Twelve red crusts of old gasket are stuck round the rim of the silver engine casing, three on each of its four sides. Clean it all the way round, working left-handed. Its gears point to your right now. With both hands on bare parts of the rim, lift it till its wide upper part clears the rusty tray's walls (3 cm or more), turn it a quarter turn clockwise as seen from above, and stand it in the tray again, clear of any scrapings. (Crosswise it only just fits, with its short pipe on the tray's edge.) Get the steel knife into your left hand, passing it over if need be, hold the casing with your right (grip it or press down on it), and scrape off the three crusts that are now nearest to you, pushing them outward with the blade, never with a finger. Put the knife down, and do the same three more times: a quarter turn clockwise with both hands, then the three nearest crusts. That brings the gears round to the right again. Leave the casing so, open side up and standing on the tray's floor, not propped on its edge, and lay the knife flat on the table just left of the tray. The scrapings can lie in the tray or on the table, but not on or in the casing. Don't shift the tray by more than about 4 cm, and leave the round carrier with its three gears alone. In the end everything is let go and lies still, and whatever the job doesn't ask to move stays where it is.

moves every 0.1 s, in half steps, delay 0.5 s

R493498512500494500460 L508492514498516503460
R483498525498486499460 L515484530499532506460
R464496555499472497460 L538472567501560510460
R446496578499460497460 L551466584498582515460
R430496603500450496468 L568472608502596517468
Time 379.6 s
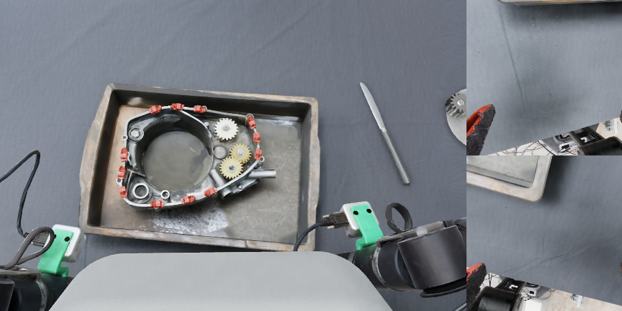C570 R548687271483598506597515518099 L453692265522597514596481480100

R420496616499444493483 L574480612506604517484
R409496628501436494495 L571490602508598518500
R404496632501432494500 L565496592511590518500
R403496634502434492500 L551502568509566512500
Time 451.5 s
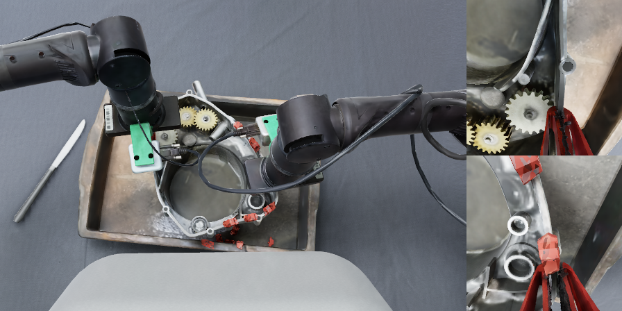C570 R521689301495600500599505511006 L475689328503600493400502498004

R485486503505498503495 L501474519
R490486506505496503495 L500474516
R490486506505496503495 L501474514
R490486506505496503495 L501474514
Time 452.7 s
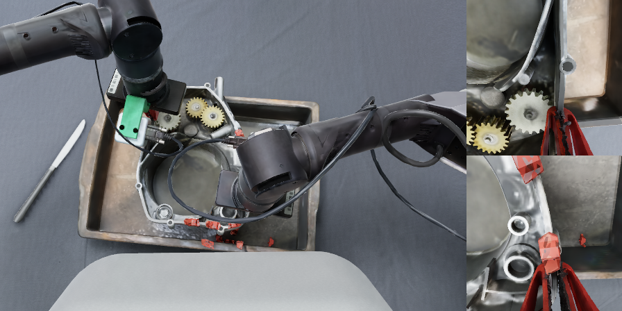C570 R513688296496600505599504486006 L476686334499600494403501525004

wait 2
R497508498 L501506503
R498514499 L501514503
R499530497 L502528501
R500540496 L501542498
R502548492 L505552496
R504548493 L505554496
R503544495 L504546498
R503538495 L504540498
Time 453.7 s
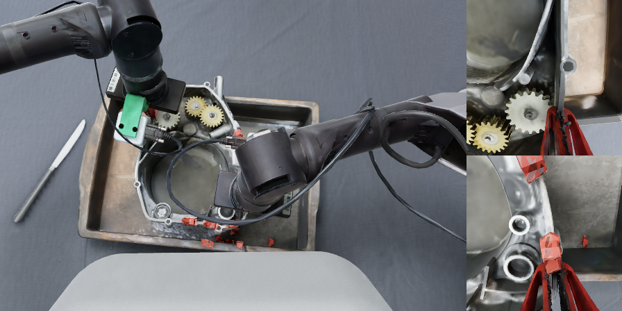C570 R512690297495600506599505487006 L475687335499600495403500525004

R503528495 L505530499
R505520496 L505522499
R505514496 L505516499
R504512493 L505518496
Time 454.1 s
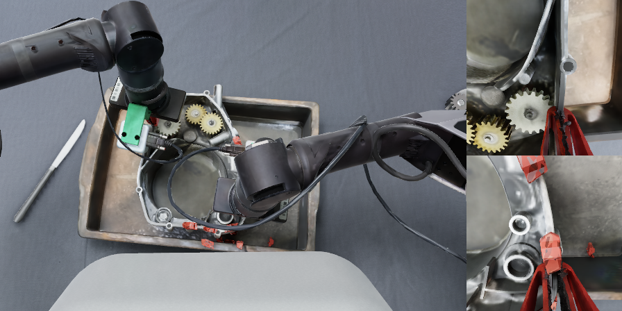C570 R512698296495600506599505487006 L475696335499600494403501525004

R504510493 L503516495
R504508493 L504516493
R505508491497502498517 L504514493498500499519
R505506491497502498517 L504514493498500499519
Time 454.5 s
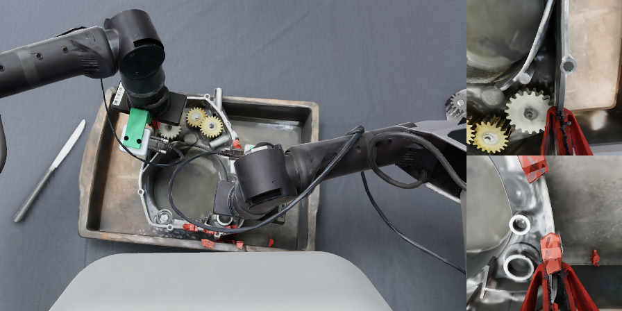C570 R512701297495600506599505487006 L475698335499600495403501525004

R509506496498502496513 L500516488495500501514
R516510504500504496500 L497526477492500502500
R514508503 L498524478495502501500
R511504504 L500516484
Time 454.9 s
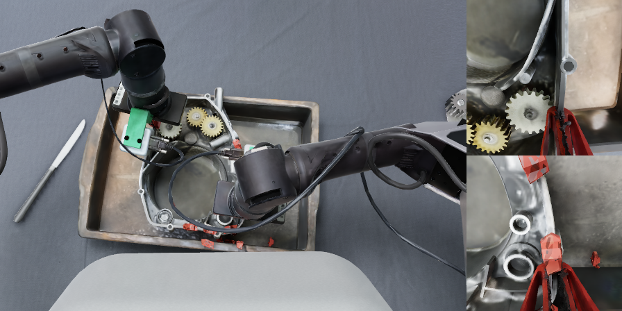C570 R511701296494600506599506488008 L476698336500600497403501524008

R507504504 L497508494
R503502502 L497504498
hold
hold
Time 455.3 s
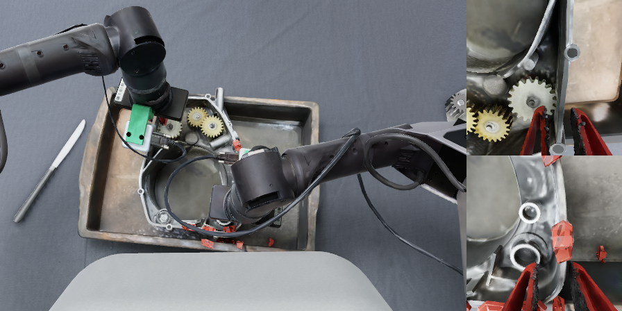C570 R511701295494600505599506489021 L477699337501600497403502524022

hold
hold
R500488500 L500488500
R500476500 L500476500
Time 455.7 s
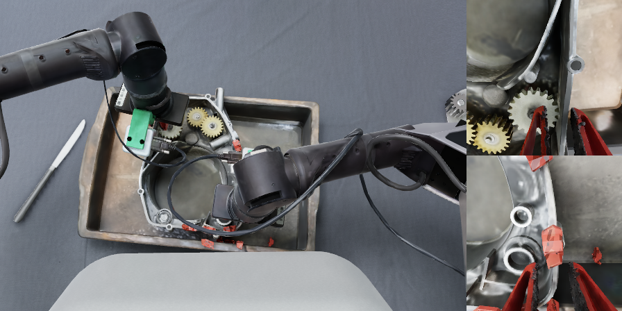C570 R512701296495600505599506488021 L476700336500600496403501524022

R500456509497496501500 L498456499498496499500
R497440521499490502500 L495438501497490501500
R491438560501474498500 L481438501495474501500
R490446586502460492500 L474448497492462502500
R485466611503454490500 L461470492486446501508
R476484615500446491500 L451484488482434499508
R476496606499452493500 L442494485478420494505
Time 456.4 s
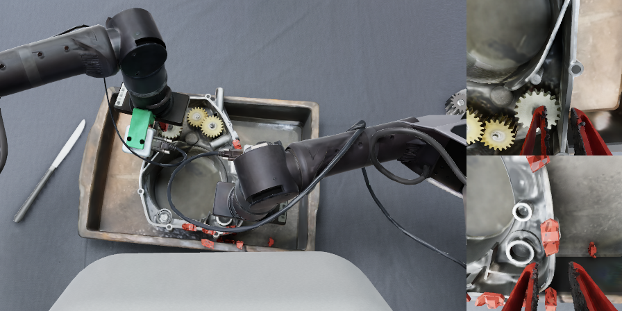C570 R512695296495600504599506491021 L476694334500600493402502521022

R477500593500458496500 L435496486475410491500
R481506558499472497500 L426496485477402484500
R484506532501488498500 L422498483477396480500
R490504510500494500500 L414500476480392475500
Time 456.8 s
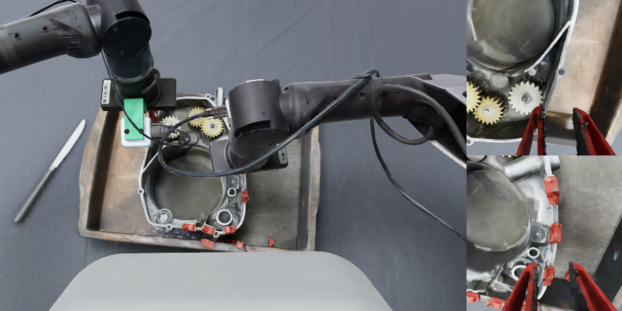C570 R511688317500600504596499527021 L471688331503599483401501486029

R492502502 L414500476485390470500
R495500501 L409500474491392467500
R496500500 L407500473496392468500
R496500500 L410502472502396469500
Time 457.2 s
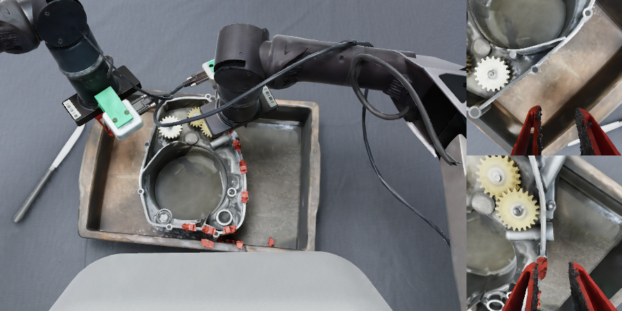C570 R509690330503600504588496546021 L459687328527593476433500426030

R494500499 L415502472508400470500
R496500500 L423522470512408475500
L428540468514418480500
L443566467513434485500
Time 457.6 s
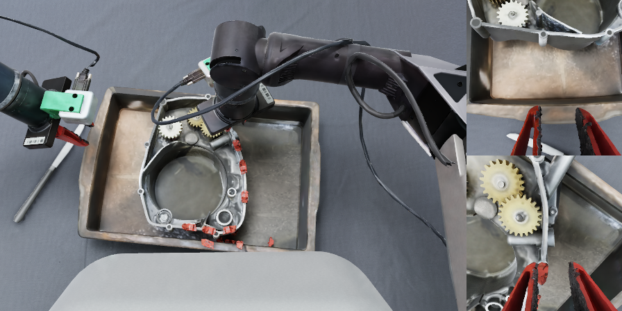C570 R508690331503600504588496547021 L446687324557582502504500400030

L456578472514442487500
L470588476512454491500
L481592477511464493500
L493578480505482496500
